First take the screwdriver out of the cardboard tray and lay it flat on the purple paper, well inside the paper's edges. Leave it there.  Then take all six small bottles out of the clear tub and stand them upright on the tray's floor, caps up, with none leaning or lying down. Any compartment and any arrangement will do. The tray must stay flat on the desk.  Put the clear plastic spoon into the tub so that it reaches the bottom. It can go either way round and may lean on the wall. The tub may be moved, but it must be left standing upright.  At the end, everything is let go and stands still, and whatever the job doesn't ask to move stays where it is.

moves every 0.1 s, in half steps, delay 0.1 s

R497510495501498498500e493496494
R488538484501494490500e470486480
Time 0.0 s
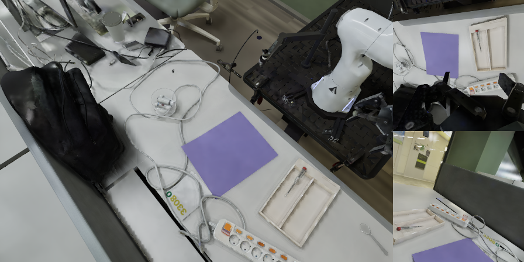C562 R601646322475596514554526420088e670569419

R475582469501488480500e438474454
R465634453502480469500e400464426
R460684448503476459500e364462396
R463726451503474451500e338470370
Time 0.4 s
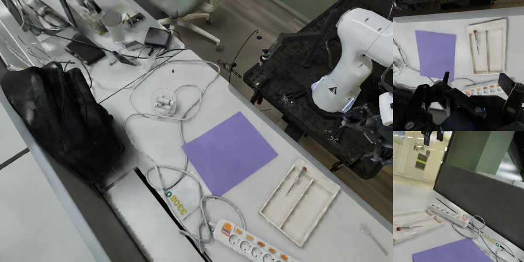C562 R596659318483598513562521424088e661567412

R471752461505476450500e324486352
R480762480505478452500e324508346
R492754498505482458500e335528349
R500730515505486466500e360542364
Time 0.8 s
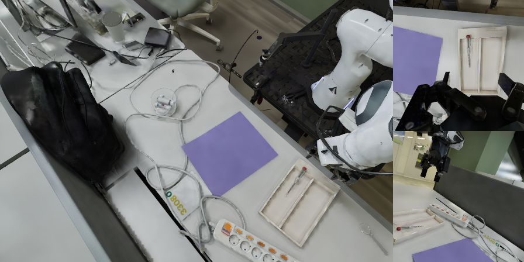C562 R592696316504599516573508432088e639565394

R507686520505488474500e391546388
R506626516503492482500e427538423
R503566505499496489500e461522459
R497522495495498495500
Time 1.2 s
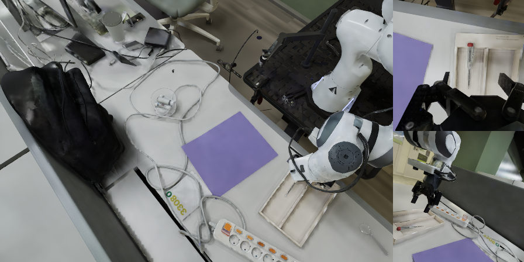C562 R594721321514597520577502436088e625570379

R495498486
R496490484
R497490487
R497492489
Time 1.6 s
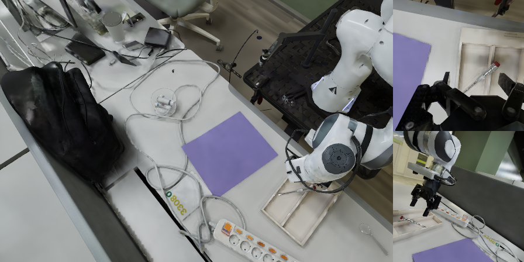C562 R593722320515597519577501436088e623571378

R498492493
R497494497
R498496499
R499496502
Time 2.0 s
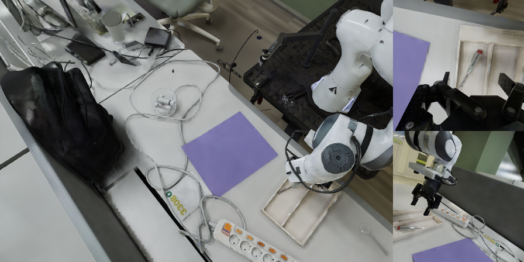C562 R593721319515597518577500437088e623571378

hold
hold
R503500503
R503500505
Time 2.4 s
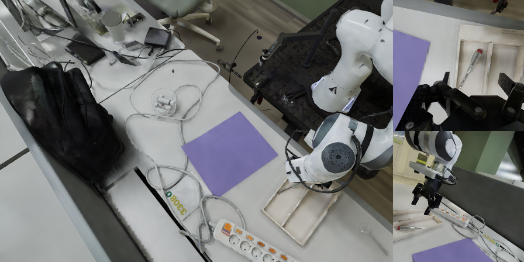C562 R593721319515597518577499437088e623571378

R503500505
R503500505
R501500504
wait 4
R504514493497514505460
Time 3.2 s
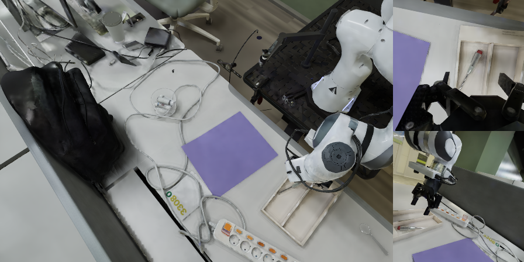C562 R593721320515597518577500437088e624571378

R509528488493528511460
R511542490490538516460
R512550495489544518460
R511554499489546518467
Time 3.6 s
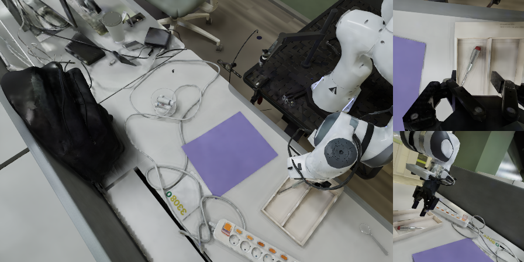C562 R594724318511599511567501426057e624571378

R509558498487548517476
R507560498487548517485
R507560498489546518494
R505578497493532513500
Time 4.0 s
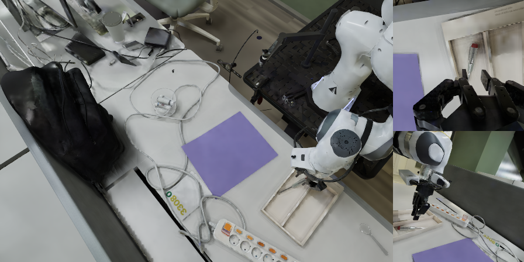C562 R595731319503600501547500412032e623573374

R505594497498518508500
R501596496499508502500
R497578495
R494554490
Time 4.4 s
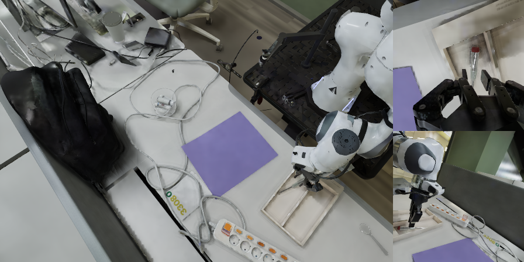C562 R596740320500600499541499409032e621577368

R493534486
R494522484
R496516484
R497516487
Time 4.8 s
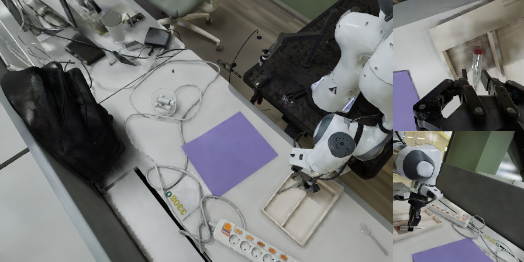C562 R596742320500600499540499408032e619579365

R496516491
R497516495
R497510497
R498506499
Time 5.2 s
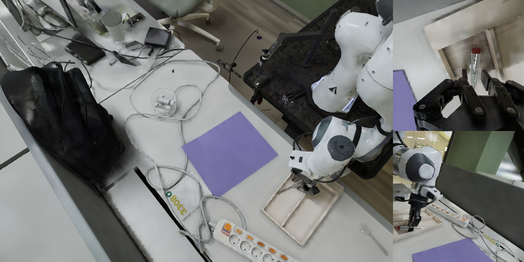C562 R596744319501600500540500408032e618581363

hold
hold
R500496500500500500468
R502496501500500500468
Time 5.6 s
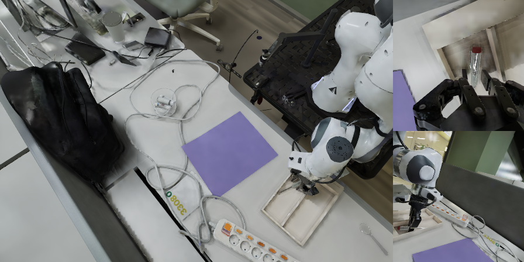C562 R595745318500600500540500408029e618581363

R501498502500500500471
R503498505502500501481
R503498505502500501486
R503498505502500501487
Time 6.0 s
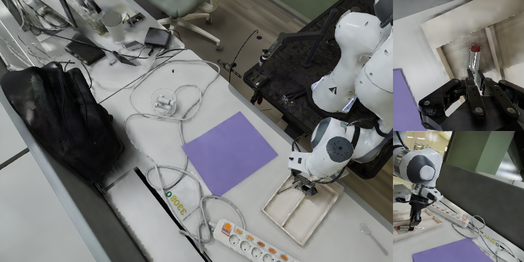C562 R595745318500600499540499408014e618581363

R503498505502500501487
R503498505
R503498505
R503498505
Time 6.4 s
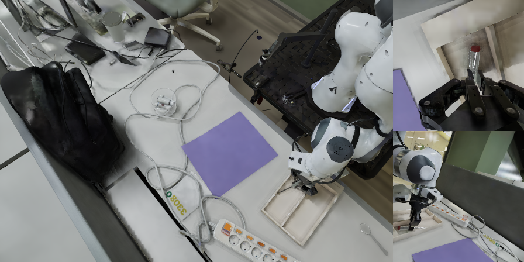C562 R595745318500600500540500408014e618581363

R503498505
R503478505
R503458505
R503424505
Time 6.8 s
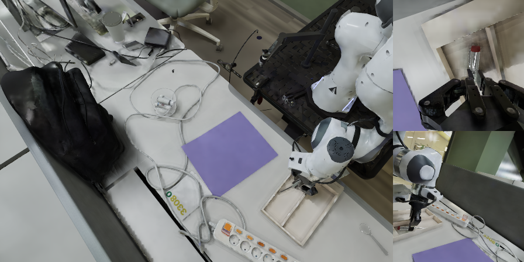C562 R595744318500600501540500408014e619580364

R502392501
R502402501
R504426501
R507456504
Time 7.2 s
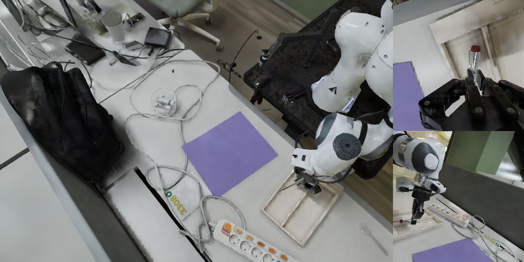C562 R595733318499600501540501409014e623575370

R507478504
R506490502
R504492499
R502490499
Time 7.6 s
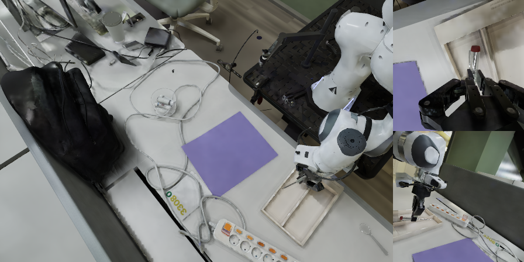C562 R595732319499600501540501409014e625573374

R501490498
R501492498
R500494500
hold
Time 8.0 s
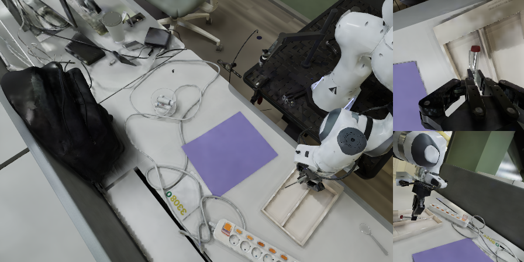C562 R595730318500600500540500408014e625572375

hold
hold
hold
hold
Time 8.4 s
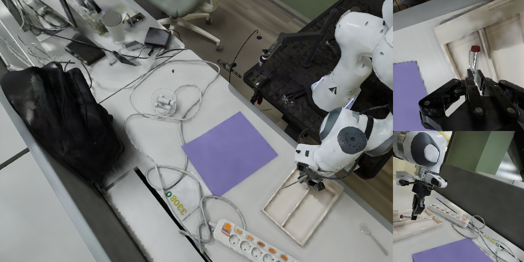C562 R596730319500600500540500408014e625572375

hold
R483502516500516500490
R467500533500534500490
R452500547500548500490
R444496554499556502490
R444494555499558502490
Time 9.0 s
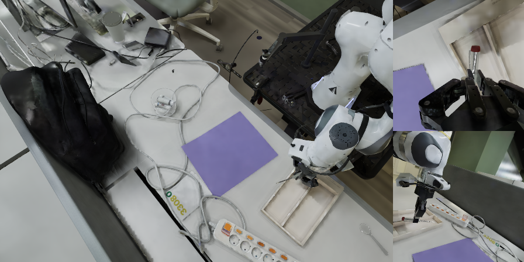C562 R590731324501600501523501403014e624572376

R446494554499558502490
R447494552498560501490
R447494552497560503490
R446494554499560504490
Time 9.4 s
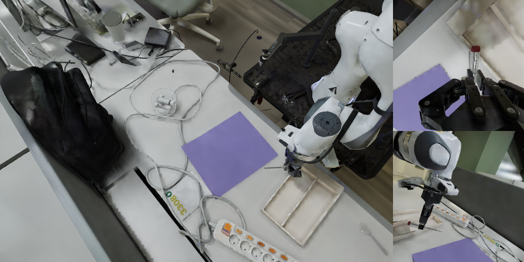C562 R582730333502600501495501400014e622571379

R444496555499560504490
R441500557499560504490
R440502556499560504490
R435508559499560504490
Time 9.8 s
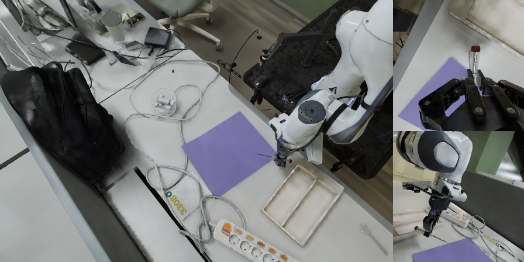C562 R574730342502600501467501406014e620571381

R432514563499560504490
R429520564499560504490
R426528567501558504490
R440528548501544504490
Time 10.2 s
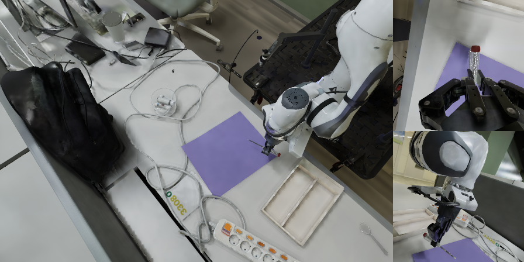C562 R566730352502600499441501419014e618571383

R434534547503542505490
R428538547503546505490
R434534536503538505490
R442558530503536505490
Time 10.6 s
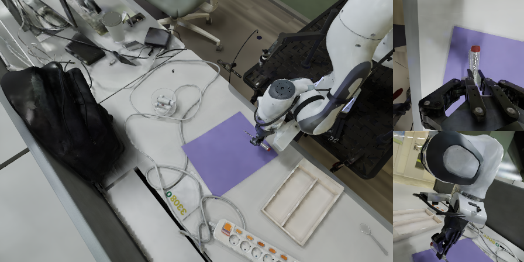C562 R559733359502600499426501433014e613573383

R450580524503534505490
R461574513503526505490
R469568506505516505490
R473558499505508505490
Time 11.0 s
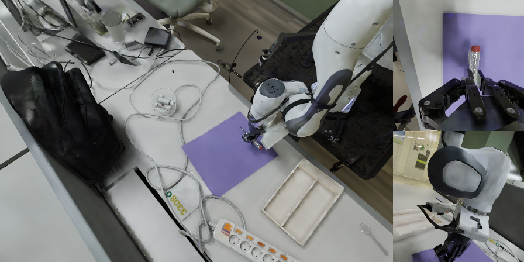C562 R556740363502600499418501443014e607577380

R477540494503504505490
R479528494
R478520496
R478516498
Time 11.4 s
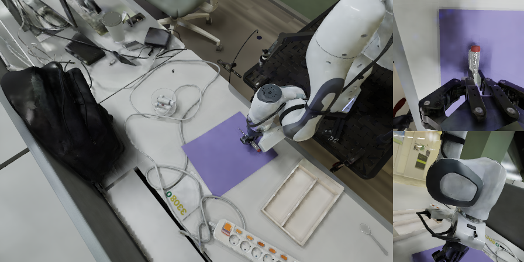C562 R556743362502600500417502444014e603580378

R480514499
R480516497
R484516498501502504517
R490514497501502502517
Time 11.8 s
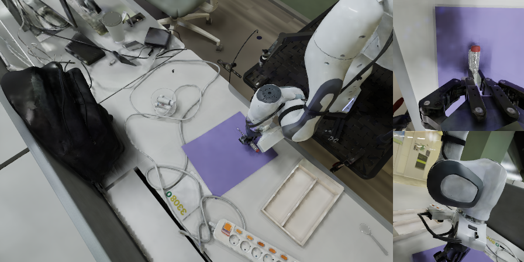C562 R554744362500600500417500444014e602580377

R494508498502502501517
R498502499500502500508
hold
hold
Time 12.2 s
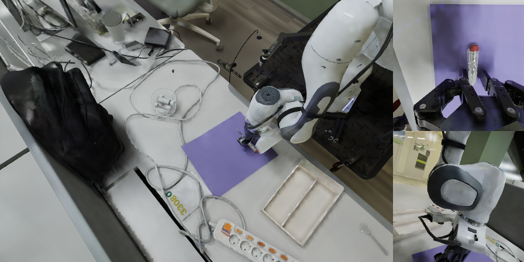C562 R553745362500600500417500445031e602581377

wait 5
R502474501
R502448501
R502404501
R509364498
R518330496
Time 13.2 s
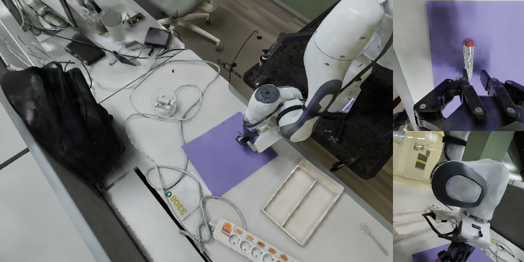C562 R550739362498600501416499445031e607578379

R530362498
R537356501497498495500
R540354506
R535338509
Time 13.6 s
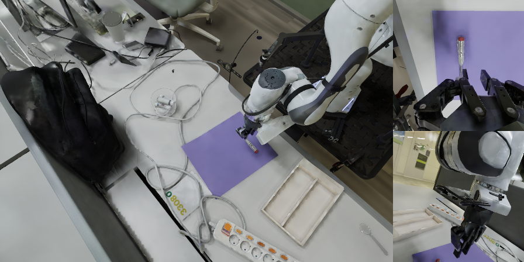C562 R549719361499600501417500445031e621568392

R531326506
R529320508
R524368512
R521418516
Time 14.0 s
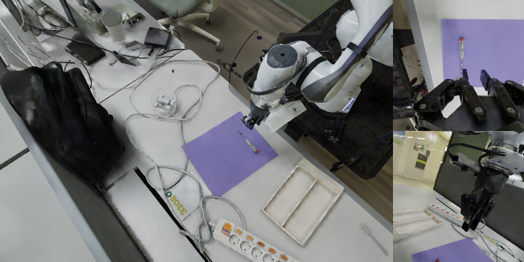C562 R551695360500600499417499445031e633564408

R518466517
R519492515
R517502515507498498500
R517502515507498498500
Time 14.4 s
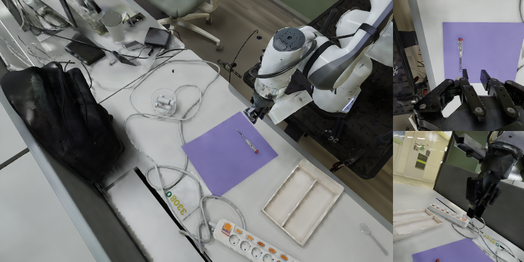C562 R552691361500600498417499445031e639564414

R511500511
R508498508
R505496505
R503494503
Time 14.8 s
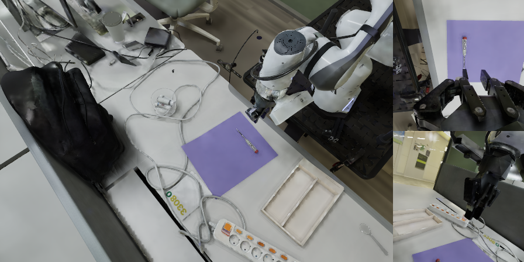C562 R553692362500600501417501444031e639564414

R502494501
R501496498
hold
hold
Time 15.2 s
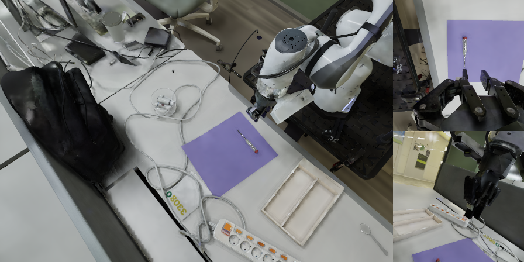C562 R553691362500600500417500444031e639564415

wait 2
R497502497e497500497
R489504493496500501500e492500492
R475506485493498502500e484500483
R456508478489498503500e471500470
R434512468482496504500e457500453
R410518464480496505500e440502437
R385524465479496509500e424506420
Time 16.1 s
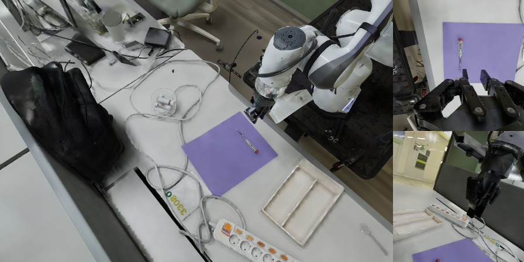C562 R549690359498600494417495444031e637564412

R363530470482496514500e413510407
R345536477484496521500e403518396
R327542489489496526500e397526390
R317546503494496530500e392536384
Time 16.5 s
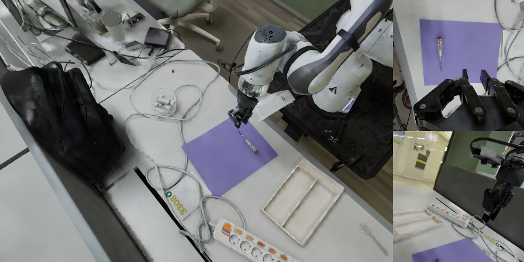C562 R532692356490598483419482444031e628565403

R309550518499496535500e389546381
R302552536506496539500e387558379
R299552554515498543500e388570377
R302552574525498546500e389580380
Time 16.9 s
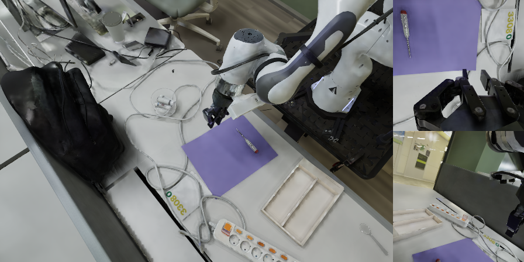C562 R508697360474595481423468444031e616570391

R310552592533498548500e393592383
R324550609539500548500e398602386
R341548623548500546500e403610391
R359542632555500542500e409618399
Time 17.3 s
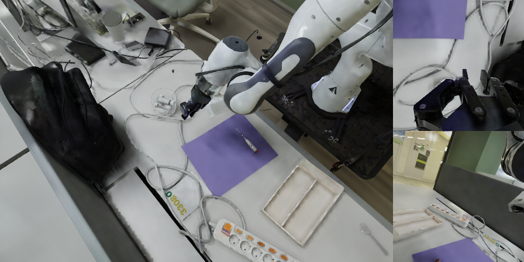C562 R485703375454589494430460440031e603580378

R379536637560502539500e415622407
R398532636561502535500e424626414
R417526633563504529500e432628422
R435522628564504523500e439626432
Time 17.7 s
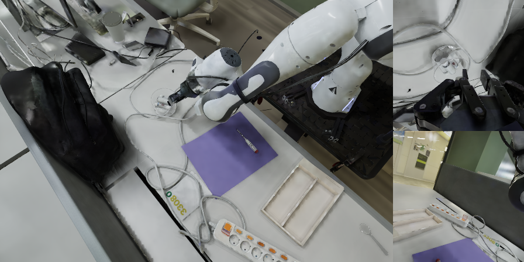C562 R473708395442579516435466433031e593594368

R452518620563504519500e447624441
R467512607562504516500e454618446
R478506591557504513500e462610457
R482502574551502511500e468598465
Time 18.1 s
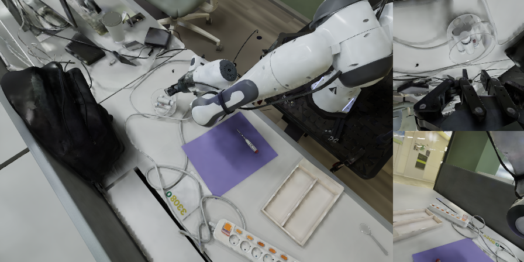C562 R470712411438569537434479428031e587607362

R486500562544502507500e474586472
R490498553538504506500e479572478
R492494539530502506500e484558483
R488490524522500504500e489542489
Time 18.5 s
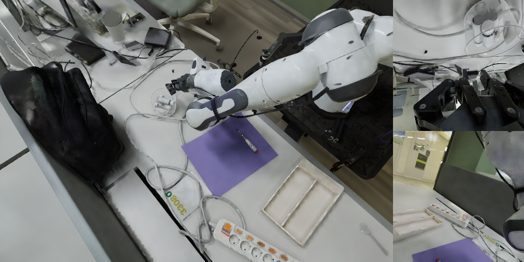C562 R470714418438562548433489427031e584615359

R488486515515500504500
R489484511514500504500
R489482510514500504500
R491484510512500503500
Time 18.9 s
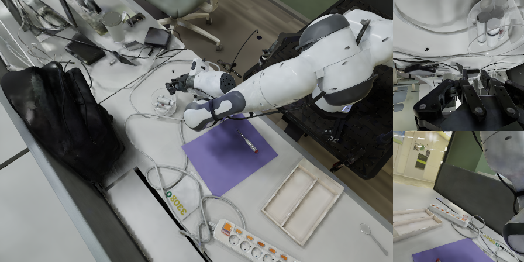C562 R469714419437560550433491426031e583617358

R494490509510500503500
R496498507506500502500
R498500506
hold
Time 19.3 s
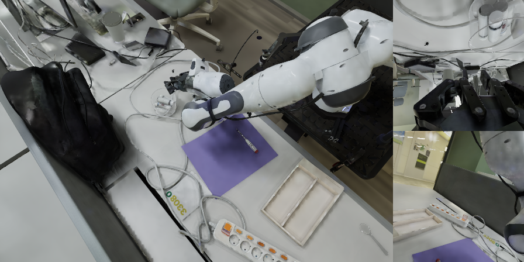C562 R468713421437558552433493426031e583619358

hold
R501496496
R502496494
R503498495
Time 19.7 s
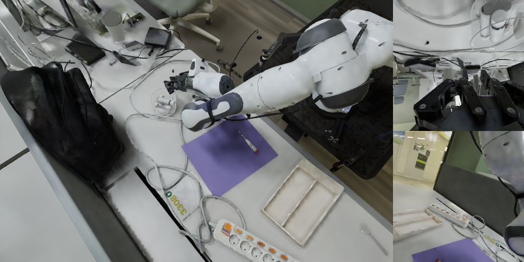C562 R468713421437557552433493426031e583620358

R503498497
hold
hold
R504500501
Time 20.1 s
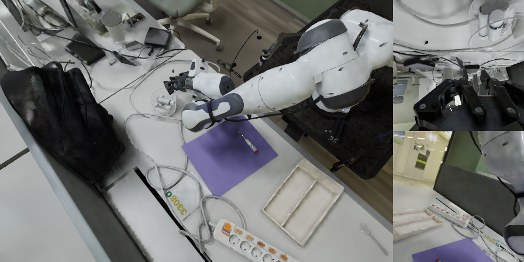C562 R468712420437557552433493426031e583620357

R504502501
R504502501
R504502501
R504502501
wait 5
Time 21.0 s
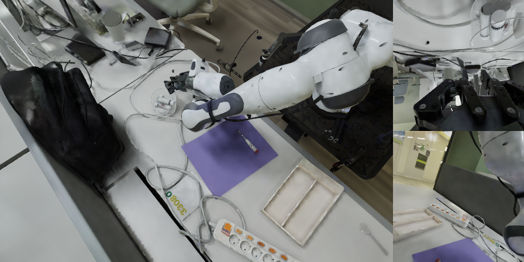C562 R468713421437557552433493426031e583620357

hold
R500528500
R499558502
R499584504
R498596506506498500500e512622447
R496594507510498501500e513630450
